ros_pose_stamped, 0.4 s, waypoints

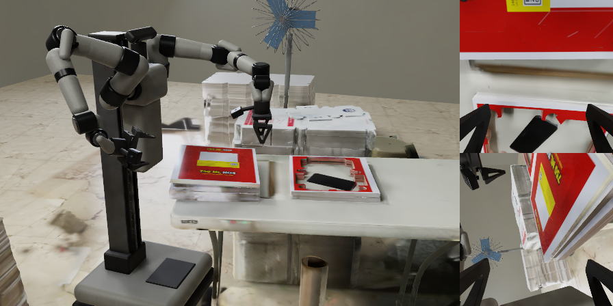R 171 -296 173, 58 77 -28, -20 -20 -96, 89. L 489 -40 177, 1 1 -100, -33 94 1, 89. Camera 947 -1660 726, -32 88 -34, 94 34 0
right_pose: {position: {x: 0.1711, y: -0.2959, z: 0.1729}, orientation: {x: -0.752, y: 0.270, z: -0.178, w: 0.574}}
right_gripper: {position: 0.0892}
left_pose: {position: {x: 0.4892, y: -0.0401, z: 0.1771}, orientation: {x: -0.169, y: 0.986, z: 0.006, w: 0.004}}
left_gripper: {position: 0.0889}

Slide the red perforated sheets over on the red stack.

right_pose: {position: {x: 0.1709, y: -0.2953, z: 0.1731}, orientation: {x: -0.751, y: 0.270, z: -0.178, w: 0.575}}
left_pose: {position: {x: 0.4934, y: -0.0371, z: 0.1219}, orientation: {x: -0.169, y: 0.986, z: 0.004, w: 0.004}}
left_gripper: {position: 0.0900}
